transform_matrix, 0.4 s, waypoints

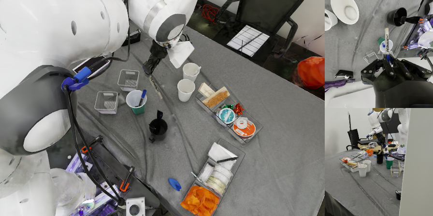R 518 62 268, -31 20 -93, -95 -16 28, 17. Camera 182 -291 894, 35 29 -89, 64 -77 0
matrix: 0.095 -0.947 -0.307 0.518 -0.966 -0.163 0.203 0.062 -0.242 0.277 -0.930 0.268; gripper: 0.017

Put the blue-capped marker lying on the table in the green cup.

matrix: 0.363 -0.855 -0.372 0.460 -0.794 -0.492 0.357 0.098 -0.488 0.166 -0.857 0.329; gripper: 0.000
